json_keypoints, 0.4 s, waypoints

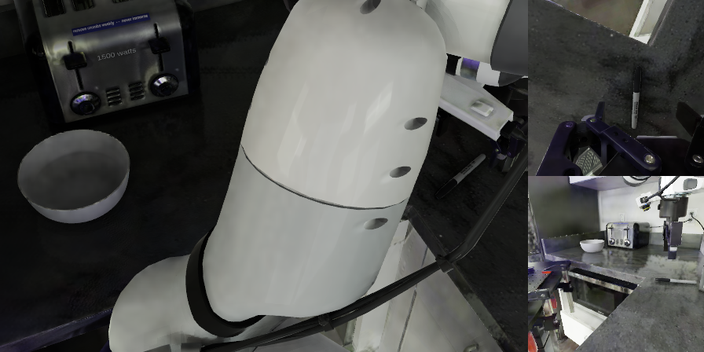R 583 -64 101, 2 -1 -100, 34 94 0, 88. Camera -216 -111 863, 60 29 -74, 43 -90 0
{"arm": {"points": [580.8, -63.1, 221.2, 565.0, -114.7, 101.1, 601.3, -13.0, 101.2]}}

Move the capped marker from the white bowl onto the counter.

{"arm": {"points": [582.4, -63.9, 221.1, 567.5, -115.5, 101.0, 604.2, -14.3, 101.3]}}
